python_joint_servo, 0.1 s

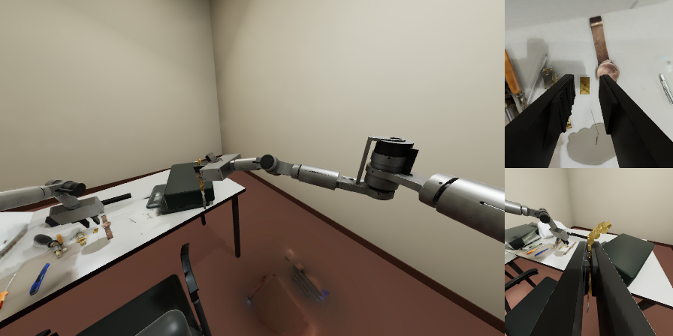R joints 7 85 14 -39 123 16 -37, 690 208 366, 40 88 -27, 91 -42 0, 3. L joints -119 -31 123 -48 -74 48 -33, 713 780 57, 32 22 -92, 55 -83 -1, 28. Base. Camera 121 0 648, 90 0 -44, 0 -100 0
right.servo_j([0.123, 1.484, 0.250, -0.689, 2.155, 0.287, -0.649])
right.gripper.move(0.003)
left.servo_j([-2.073, -0.545, 2.141, -0.843, -1.291, 0.840, -0.570])
left.gripper.move(0.028)
base.move(0.000, 0.000, 0.000)

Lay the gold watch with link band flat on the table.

right.gripper.move(0.000)
left.servo_j([-2.049, -0.469, 2.130, -0.941, -1.309, 0.875, -0.626])
left.gripper.move(0.056)
